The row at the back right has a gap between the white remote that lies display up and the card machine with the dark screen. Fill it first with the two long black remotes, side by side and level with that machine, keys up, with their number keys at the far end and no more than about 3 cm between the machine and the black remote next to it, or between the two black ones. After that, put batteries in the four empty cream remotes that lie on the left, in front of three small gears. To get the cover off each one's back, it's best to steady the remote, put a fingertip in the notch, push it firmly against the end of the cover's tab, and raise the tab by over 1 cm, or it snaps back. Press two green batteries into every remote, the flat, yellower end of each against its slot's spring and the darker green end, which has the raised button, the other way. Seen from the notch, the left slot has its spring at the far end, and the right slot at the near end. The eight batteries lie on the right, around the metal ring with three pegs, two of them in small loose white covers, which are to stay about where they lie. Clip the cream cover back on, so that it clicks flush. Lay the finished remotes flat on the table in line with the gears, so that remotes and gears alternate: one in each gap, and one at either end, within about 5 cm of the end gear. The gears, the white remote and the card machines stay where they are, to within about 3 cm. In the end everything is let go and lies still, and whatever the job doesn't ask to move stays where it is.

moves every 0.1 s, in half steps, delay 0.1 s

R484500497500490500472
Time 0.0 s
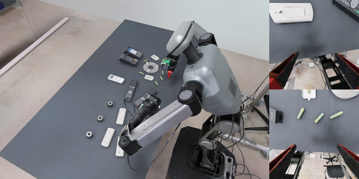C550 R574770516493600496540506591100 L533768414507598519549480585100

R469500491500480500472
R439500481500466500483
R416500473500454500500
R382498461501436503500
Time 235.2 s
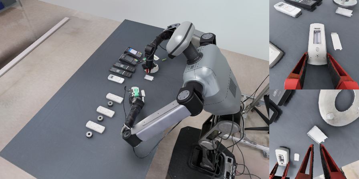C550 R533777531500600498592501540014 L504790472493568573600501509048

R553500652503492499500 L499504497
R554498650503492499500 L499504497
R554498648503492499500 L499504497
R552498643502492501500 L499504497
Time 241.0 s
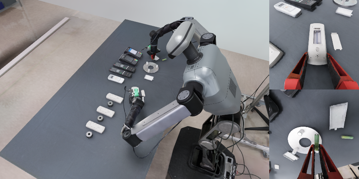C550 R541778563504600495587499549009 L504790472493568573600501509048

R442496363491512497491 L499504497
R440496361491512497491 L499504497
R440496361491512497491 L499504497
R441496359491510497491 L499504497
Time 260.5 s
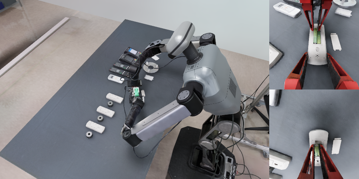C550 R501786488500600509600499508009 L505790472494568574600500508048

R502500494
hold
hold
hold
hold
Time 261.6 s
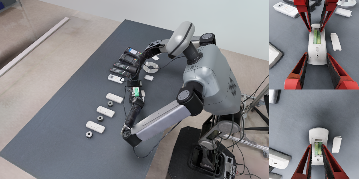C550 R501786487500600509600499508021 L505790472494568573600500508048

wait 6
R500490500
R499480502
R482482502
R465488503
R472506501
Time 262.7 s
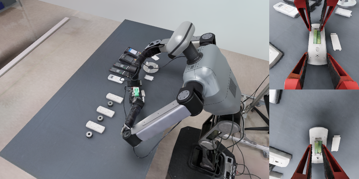C550 R499785488501600509600499508021 L505790472494568573600500508048

R491518490
R505526491
R513534494
R520544492
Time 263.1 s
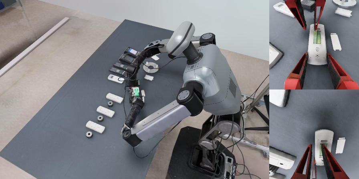C550 R498786488499599510600500508021 L505790472494567574600500508048

R523552489
R526554486
R529552483493502495500
R529552485493502495500
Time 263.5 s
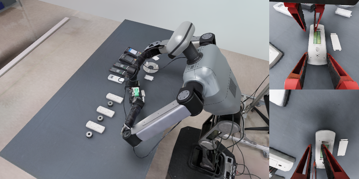C550 R497787488497599512600502509022 L505790472494567574600500508048

R529550485493502495500
R529550485493502495500
R529550485493502495500
R531550485492504493500
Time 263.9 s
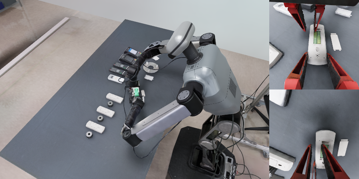C550 R497787488496599512599502510022 L505790472494567574600500508048

R531550485492504493500
R531550485492504493500
R529550485492504493500
R526540486492504493500
R524530485492502493500
R515512486492502493500
R506496489492502493500
R503482492493502495500
R500468500
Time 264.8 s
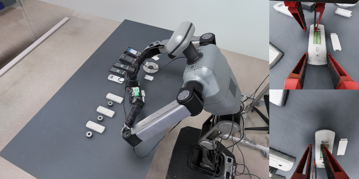C550 R499787487500600509600499508022 L505790472494567574600500508048

R492466506
R489470507
R494484506
R498492506
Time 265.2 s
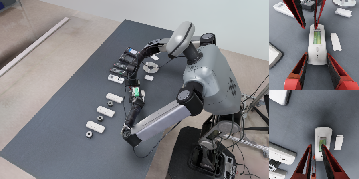C550 R498783486499600508600500509022 L505790472494567574600500508048

R499496504
R499496504
R499496504
R499496502
R499496502
L499502497
hold
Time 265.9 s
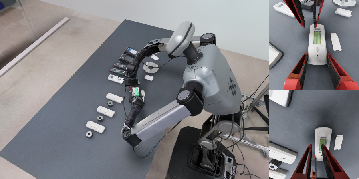C550 R497782487499600508600500508022 L505790472494567574600500508048

hold
hold
R504492499500500500520
R510484501500500500520
R538488500496498499512
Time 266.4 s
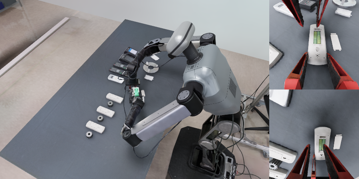C550 R499781486500600508600500508040 L505790472494567574600500508048

R563496501494496500500
R583506504490496499500 L499502497
R591514506488496498500 L499502497
R571526508492498497500
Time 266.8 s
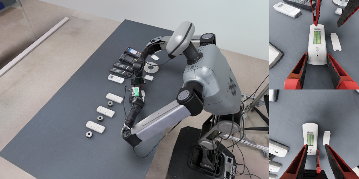C550 R512779485499600502599500512041 L505790472494567574600500508048

R549536506494500498500
R523534502 L499502497
R512528496
R503516497
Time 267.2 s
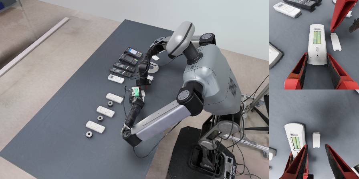C550 R518784486500600500599500512041 L505790472494567574600500508048

R501510496
R499504497
R499504497
R499504497 L499502497
R499504497
R499504497
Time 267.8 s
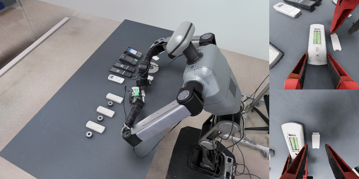C550 R518785486500600500599500512041 L505790472494567574600500508048

hold
hold
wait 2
R500512506
R500522513
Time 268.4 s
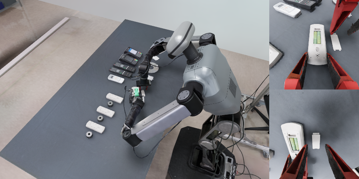C550 R518786486500600499599500512041 L505790472494567574600500508048

R501530509
R502530505
R504526501
R505520498 L499502497
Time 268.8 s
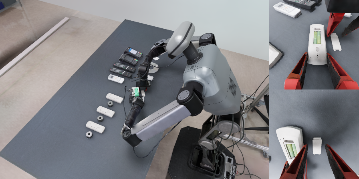C550 R518791487500600500599500512041 L505790472494567574600500508048

R503512499
R501504498
hold
hold
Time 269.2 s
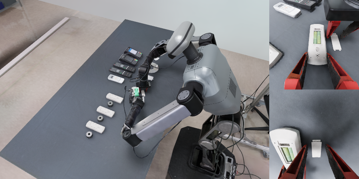C550 R518792487500600500599500512042 L505790472494567574600500508048

L499502497
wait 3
R500502500500498500477 L499502497
R500502500500498500477
R502502501500500500486
R502502501500500500495
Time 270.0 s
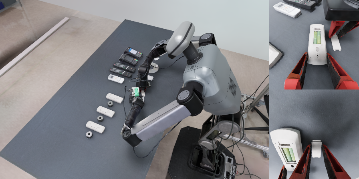C550 R518792487500600500599500512024 L505790472494567574600500508048

R503500499500500500495
R503500499500500500495
R503500499500500500505
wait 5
L499502497
hold
R502486501
R501472503
R494438504
R484410509
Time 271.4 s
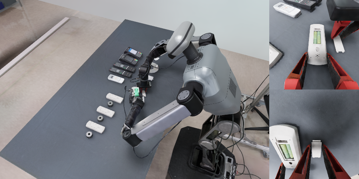C550 R520789486502600498599498512024 L505790472494567574600500508048

R439424511502502505500
R400454508502504505500
R404488503502504505500 L499502497
R426504489501502504500
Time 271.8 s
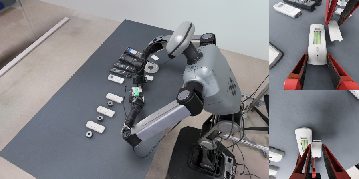C550 R507781489501600500600499508024 L505790472494567574600500508048

R462514489
R484516492
R496508494
R495500496
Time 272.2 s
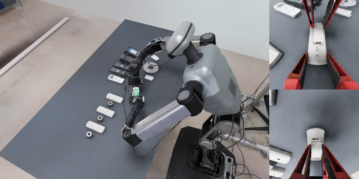C550 R503784488501600500600499508024 L505790472494567574600500508048

R494494500
R494494500 L499502497
R494494500
R494494500
R494494500
R496496501
R496496501 L499502497
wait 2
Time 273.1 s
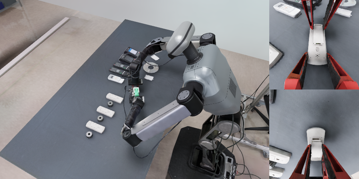C550 R503784487500600500600500508024 L505790472494567574600500508048

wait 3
R503506499
R503512499
R503514499
R505514498
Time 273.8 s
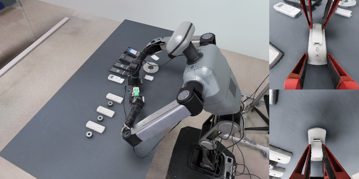C550 R502785488499600500600501508024 L505790472494567574600500508048

R505512498
R505512498
R505512498
R505512498 L499502497
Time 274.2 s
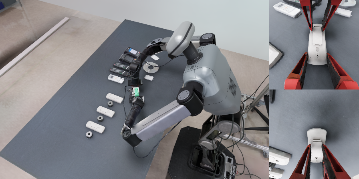C550 R503786487499600500600501508024 L505790472494567574600500508048

R504510499
R504508499
R504508499
R504508499
R504508499
R502506501
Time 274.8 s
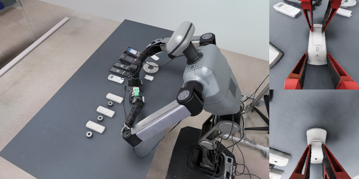C550 R503787487500600500600500508024 L505790472494567574600500508048

R502502501
hold
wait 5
R503502499501500498514
R503502499501500498510
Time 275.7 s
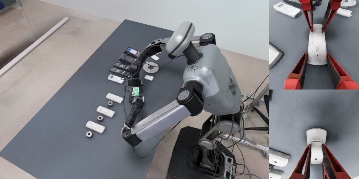C550 R503787487499600500600501509028 L505790472494567574600500508048

R503502499501500498505
R507502498 L499502497
R504502499
R504502499
R504500499
R504502499
R504502499
hold
R501488503
R499476504
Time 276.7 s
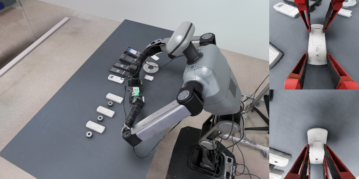C550 R503787487500600500600500509033 L505790472494567574600500508048

R494470511
R484466516
R481472519502500505500
R480476514502500507500
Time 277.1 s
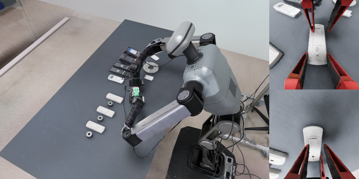C550 R505785487503600499600497509033 L505790472494567574600500508048

R482482511502500507500
R480482508502500507500
R480482508502500505500
R480482508502500505500
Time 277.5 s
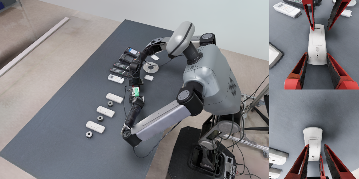C550 R505784487503600499600497509033 L505790472494567574600500508048

R485486506
R490492503
R497498501
hold
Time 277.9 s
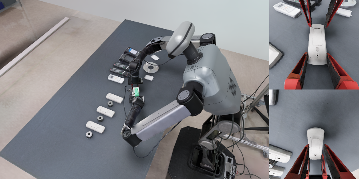C550 R503783488501600499600499509033 L505790472494567574600500508048

hold
hold
R497492508499500502511
R497486516499500502511
R494468540499502502507
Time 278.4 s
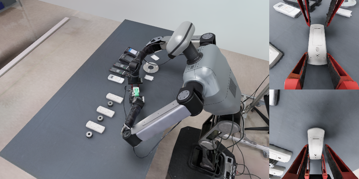C550 R503782489500600499600500510043 L505790472494567574600500508048

R495454557498502499500
R492440571494502500500 L498490495
R491434575491504501500 L498476495
R493440569493504502500 L494450494
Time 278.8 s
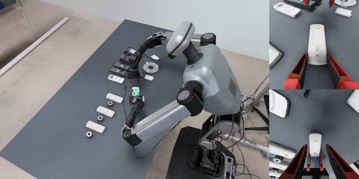C550 R502772498502600494599499510044 L505790471494569572600500509048

R495450557493504502500 L489422496
R497466539 L460418475507492505490
R497478527 L438426453511484506490
R500490513 L418456419508474507490
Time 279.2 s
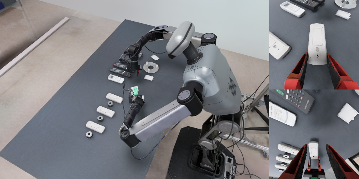C550 R501765507501600492600500509044 L501783464490571570599498517048

R501496504 L411470403506472506490
L411474401506472506490
L411474403506472506490
L411472403506472506490
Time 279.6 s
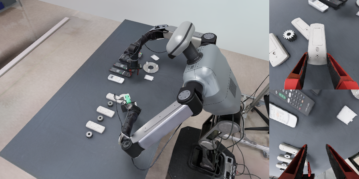C550 R501765507500600492600500509044 L484782443473571565592499539048

L410472405506472506490
L408472405506472508490
L406472404506474508490
L408472405504474508490
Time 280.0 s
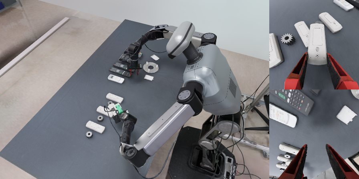C550 R501765507501600492600500509044 L469782423460571558582499558048

L406472404504472508490
L407468408506472508490
L409468409506474508490
L409468409506474508490
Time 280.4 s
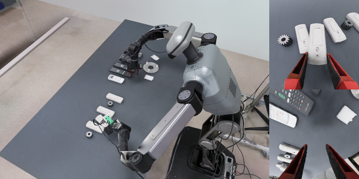C550 R501765507501600491600500509044 L453782401448571547566500575048

L409470409504474508490
L413470415504476508490
L417470422506476506490
L430482440506482506490
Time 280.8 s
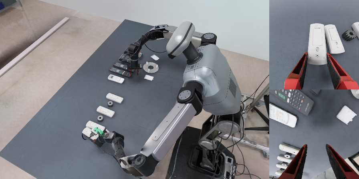C550 R501765507501600491600500509044 L438782381439571534549501587048

L439492456504486508490
L462508487504496506490
L480518510504502506490
L493526532507508505490
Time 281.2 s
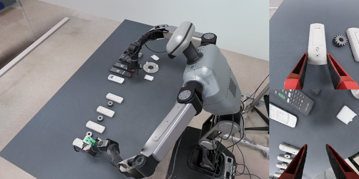C550 R501765507501600491600500509044 L431786369434570526539503592048

L496524537505510504490
L495516532505508504490
L493506532505508504490
L498502531506508502490
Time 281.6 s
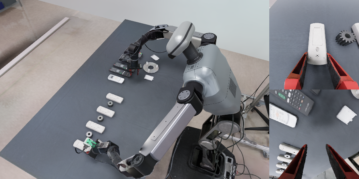C550 R501765507501600491600500509044 L430790370433569528541503591048

L501500532506506500490
L505500534504506499490
L506500532504508499490
L506500532504506499490
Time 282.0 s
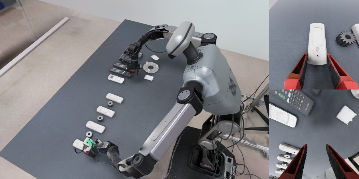C550 R501765507501600491600500509044 L429790370433569528541503591048

L506500532506506500490
L506500532506506500490
L506500532504508499490
L506500532504508499518
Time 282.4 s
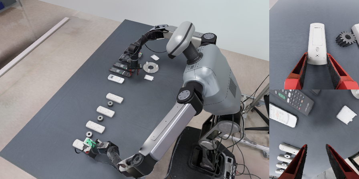C550 R501765507501600491600500509044 L429790370433568528541503591048

L506500532505506498518
L506498532505506498516
L503494528504506499500
L501494522504504501500
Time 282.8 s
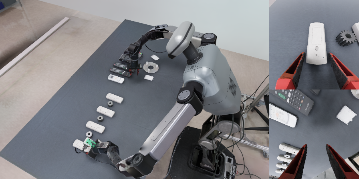C550 R501765507501600491600500509044 L430791372434569529542502591065

L500494513
L499494504
L496494499
L497494497
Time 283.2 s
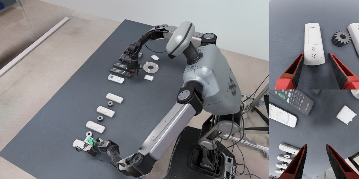C550 R501765507501600491600500509044 L430791374434569530543501590065

L497494497
L497496497
L496496494
L497498497
L497498497
hold
L499486496
L504474495
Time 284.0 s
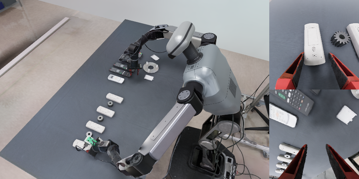C550 R501765507501600491600500509044 L430791375434568531543501590065

L510452491
L513440486
L530416474
L549402464
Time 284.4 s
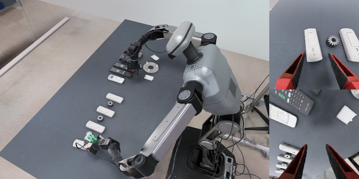C550 R501765507501600491600500509044 L434780375435568532544500590065

L560402455
L565412448
L557432456
L547444463
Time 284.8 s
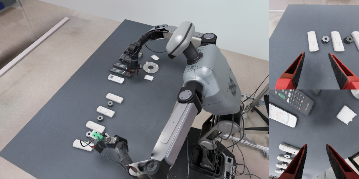C550 R501765507501600491600500509044 L446763369434568532544500590065

L530464474
L521476482
L510490489
L505496493
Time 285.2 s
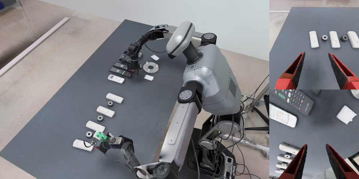C550 R501765507501600491600500509044 L450758366434568532544500590065

L501500496
hold
hold
hold
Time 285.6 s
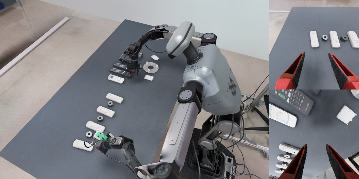C550 R501765507501600491600500509044 L450758365434568532543500590065

hold
hold
hold
hold
